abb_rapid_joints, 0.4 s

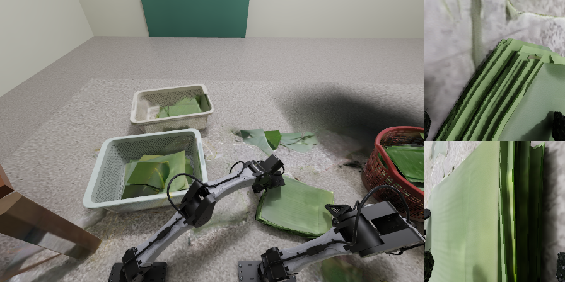R joints -81 127 86 -75 -54 -51, 187 -533 57, 76 37 -53, -29 -53 -79, 94. L joints -58 154 143 -46 2 -64, 334 -315 42, 25 -47 -85, 2 -87 49, 94. Camera -120 -42 820, 69 0 -72, -1 -100 -1
T_ROB_R: MoveAbsJ [-81.3,127.0,86.0,-74.7,-53.8,-51.5], vmax, fine, tool0;
T_ROB_R: g_MoveTo 94.0;
T_ROB_L: MoveAbsJ [-58.2,153.7,142.5,-46.5,1.7,-64.2], vmax, fine, tool0;
T_ROB_L: g_MoveTo 94.0;

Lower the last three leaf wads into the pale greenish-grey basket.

T_ROB_R: MoveAbsJ [-80.0,124.4,81.8,-71.6,-54.6,-49.9], vmax, fine, tool0;
T_ROB_L: MoveAbsJ [-60.9,153.1,143.0,-44.5,-3.8,-66.3], vmax, fine, tool0;
T_ROB_L: g_MoveTo 93.7;
